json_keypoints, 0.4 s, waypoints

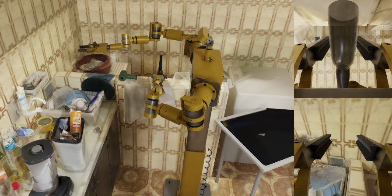R 921 -349 491, 98 17 -5, 17 -99 -1, 58. L 273 -382 279, 2 -92 -38, 100 1 2, 57. Camera 116 1552 1377, 11 -82 -56, -99 -14 0
{"right": {"points": [802.8, -368.8, 497.5, 914.3, -310.0, 491.6, 927.5, -387.0, 491.1]}, "left": {"points": [270.3, -270.6, 324.7, 311.0, -381.0, 279.6, 234.1, -382.0, 278.4]}}

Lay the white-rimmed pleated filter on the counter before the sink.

{"right": {"points": [803.8, -370.7, 499.6, 915.4, -311.6, 493.9, 928.6, -389.8, 493.7]}, "left": {"points": [268.8, -269.3, 306.7, 289.0, -379.8, 260.9, 253.1, -380.6, 260.9]}}
